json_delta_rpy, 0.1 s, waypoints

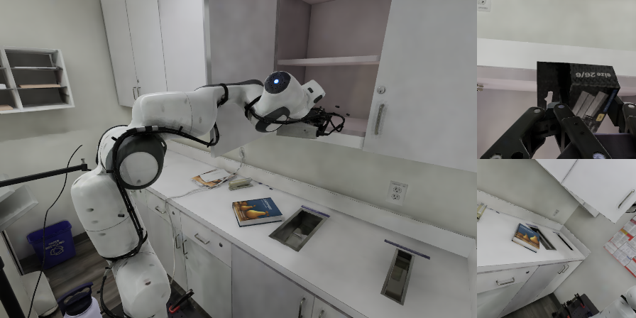R 671 -159 580, 89 3 -46, -6 100 -5, 43. Camera -184 -505 755, 72 61 -35, 65 -76 0

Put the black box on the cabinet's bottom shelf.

{"arm": {"position": {"x": 48.3, "y": -18.1, "z": 41.1}, "rotation": {"roll": 0.7, "pitch": -0.6, "yaw": -4.5}, "grip": 0.04}}
